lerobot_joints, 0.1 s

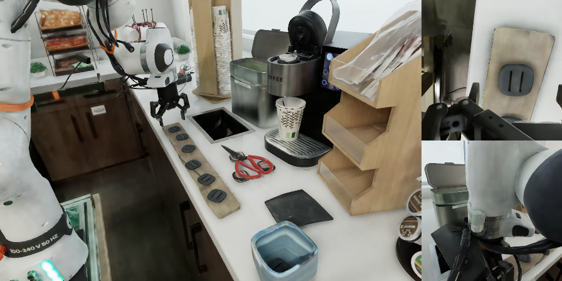R joints 4 20 38 -122 -20 138 138, 427 375 44, 0 -1 -100, 99 10 0, 84. Camera 206 -551 478, 32 81 -49, 91 -42 -9
{"j1.pos": 3.6, "j2.pos": 20.2, "j3.pos": 38.2, "j4.pos": -122.5, "j5.pos": -19.7, "j6.pos": 137.6, "j7.pos": 138.4, "grip.pos": 100}

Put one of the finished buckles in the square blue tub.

{"j1.pos": 3.6, "j2.pos": 20.2, "j3.pos": 38.2, "j4.pos": -122.5, "j5.pos": -19.7, "j6.pos": 137.6, "j7.pos": 138.4, "grip.pos": 98}
